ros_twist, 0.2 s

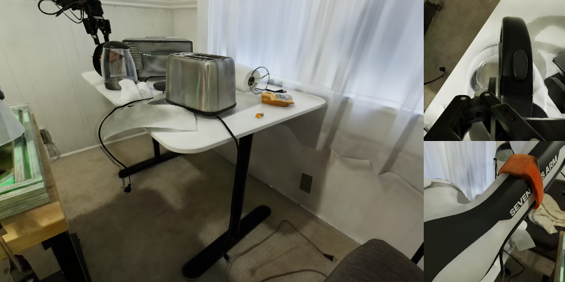R 420 509 195, 5 -10 -99, 83 56 -2, 63. Camera 105 -653 279, 58 67 -47, 77 -64 3

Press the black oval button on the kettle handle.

twist: {linear: {x: -0.041, y: 0.075, z: 0.037}, angular: {x: 0.10, y: 0.18, z: -0.17}}
gripper: {position: 0.059}
